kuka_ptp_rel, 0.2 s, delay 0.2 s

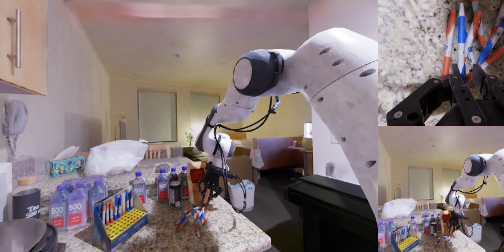R joints -19 29 -11 -109 34 124 -3, 553 -220 52, 8 40 -91, 73 60 33, 23. Camera 113 326 417, 70 -71 1, -71 -70 -2

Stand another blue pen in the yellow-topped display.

PTP_REL {A1 -0.15, A2 0.64, A3 0.27, A4 0.35, A5 0.14, A6 0.21, A7 -0.13}
GRIP(22.7)
